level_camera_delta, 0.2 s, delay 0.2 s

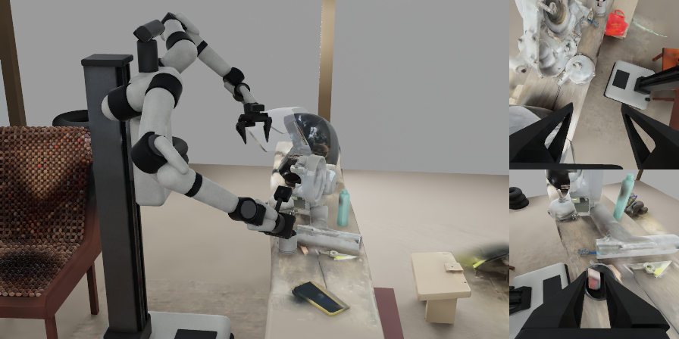R 92 776 1608, 36 56 75, 90 1 -44, 29. L 6 640 2063, 14 82 -56, -97 1 -24, 77. Camera 851, 0 34 94, 100 0 0

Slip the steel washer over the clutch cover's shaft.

R503486499499500499499 L500500500500500500502
